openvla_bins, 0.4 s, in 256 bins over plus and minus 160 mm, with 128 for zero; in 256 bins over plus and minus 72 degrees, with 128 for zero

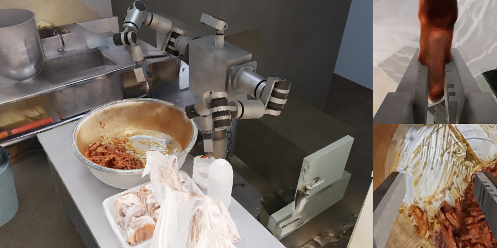R -212 -192 1972, 21 84 50, -4 51 -86, 37. L 120 165 1893, 9 85 52, 3 -52 85, 7. Camera 1354, 0 -83 -56

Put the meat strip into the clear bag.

128 128 128 128 128 128 121 127 167 150 128 125 132 0
